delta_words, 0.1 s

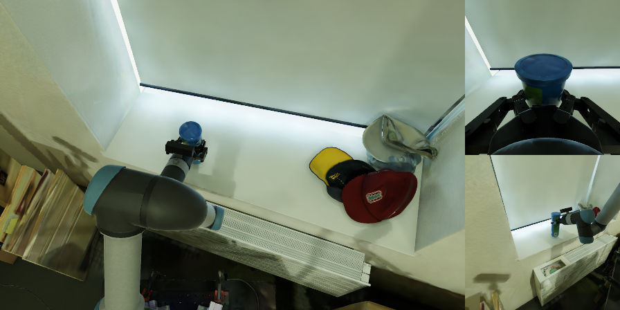R -147 1110 632, 22 43 88, 97 1 -24, 71. Camera 1257, 0 89 46, 100 0 0

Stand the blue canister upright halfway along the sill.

R right 1 up 25 tipaway 0 close 40
